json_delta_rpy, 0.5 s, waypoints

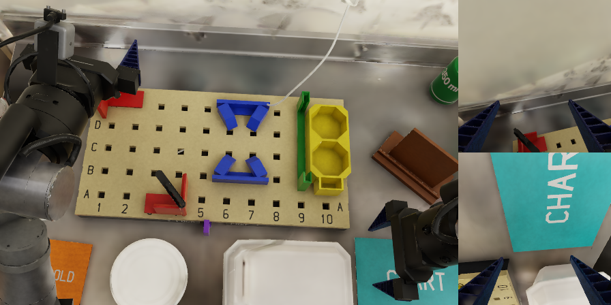R 257 -281 47, -7 20 -98, -100 0 7, 99. L 538 211 275, 95 -16 -26, -18 -98 -2, 103. Camera 149 13 857, 34 -2 -94, 5 -100 3

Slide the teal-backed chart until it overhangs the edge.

{"right": {"position": {"x": -3.1, "y": -0.5, "z": -31.6}, "rotation": {"roll": 0.1, "pitch": 0.1, "yaw": 0.2}, "grip": 0.97}}
